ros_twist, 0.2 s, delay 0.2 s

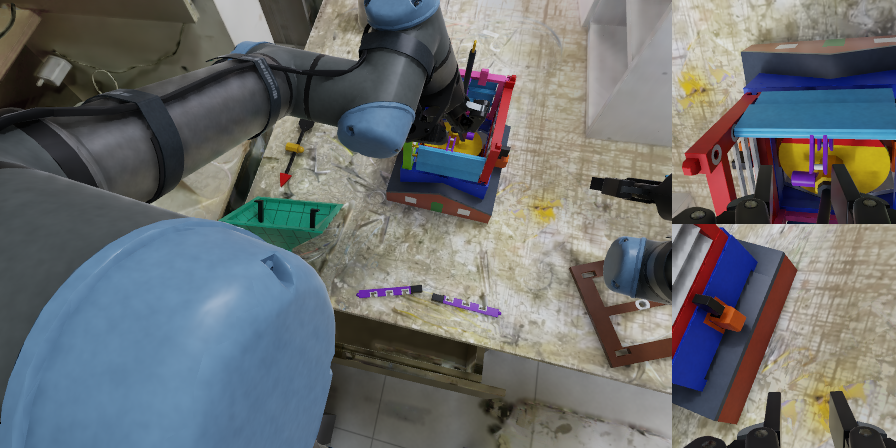R 529 -270 168, 46 53 -71, 29 -85 -44, 26. L 539 -3 254, 15 -27 -95, 18 95 -24, 32. Camera 91 7 885, 36 21 -91, 23 -96 -13

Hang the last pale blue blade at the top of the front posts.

right_twist: {linear: {x: 0.015, y: -0.039, z: -0.012}, angular: {x: 0.03, y: 0.15, z: -0.16}}
right_gripper: {position: 0.026}
left_twist: {linear: {x: -0.007, y: 0.002, z: 0.009}, angular: {x: -0.17, y: 0.04, z: -0.09}}
left_gripper: {position: 0.032}
